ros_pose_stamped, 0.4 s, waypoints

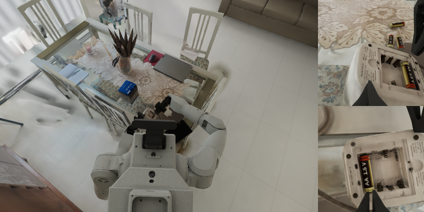R 550 11 73, -22 52 -83, 58 75 32, 3. L 516 113 79, 84 -43 -34, -46 -89 0, 0. Camera -101 -11 1387, 48 0 -88, 3 -100 2
right_pose: {position: {x: 0.5497, y: 0.0107, z: 0.0733}, orientation: {x: -0.269, y: -0.917, z: -0.230, w: 0.186}}
right_gripper: {position: 0.0034}
left_pose: {position: {x: 0.5163, y: 0.1128, z: 0.0792}, orientation: {x: 0.796, y: -0.193, z: 0.557, w: 0.134}}
left_gripper: {position: 0.0000}

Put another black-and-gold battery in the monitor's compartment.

right_pose: {position: {x: 0.6039, y: -0.0430, z: 0.0765}, orientation: {x: -0.469, y: -0.847, z: -0.203, w: 0.146}}
right_gripper: {position: 0.0037}
left_pose: {position: {x: 0.5143, y: 0.1134, z: 0.0699}, orientation: {x: 0.807, y: -0.191, z: 0.544, w: 0.129}}
